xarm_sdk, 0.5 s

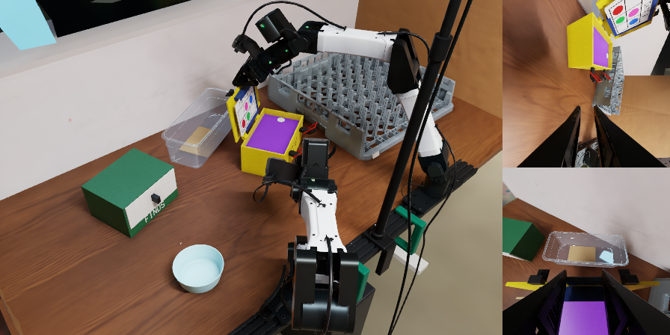R 522 23 257, 66 40 -64, 52 -86 1, 45. L 196 83 157, 67 -52 -52, 28 -47 84, 17. Camera -356 698 881, 58 -48 -66, -63 -77 0
right.set_servo_cartesian([521.9, 23.2, 256.8, 179.5, -50.3, 31.5])
right.set_gripper_position(391)
left.set_servo_cartesian([195.5, 83.5, 156.5, 122.0, -9.6, 46.0])
left.set_gripper_position(151)

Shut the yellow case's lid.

right.set_servo_cartesian([482.5, -0.6, 258.6, 179.3, -48.7, 31.7])
right.set_gripper_position(369)
left.set_servo_cartesian([195.6, 83.6, 156.5, 122.0, -9.6, 46.1])
left.set_gripper_position(155)
